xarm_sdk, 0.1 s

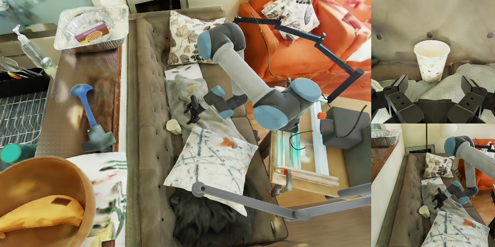R 497 -59 118, 62 35 -71, 42 -90 -8, 85. Camera 364 574 1199, 10 -48 -87, -98 -21 0
arm.set_servo_cartesian([497.2, -59.5, 117.6, -173.5, -44.7, 20.4])
arm.set_gripper_position(849)

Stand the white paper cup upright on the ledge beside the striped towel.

arm.set_servo_cartesian([513.0, -50.3, 98.1, -171.4, -44.5, 21.0])
arm.set_gripper_position(850)
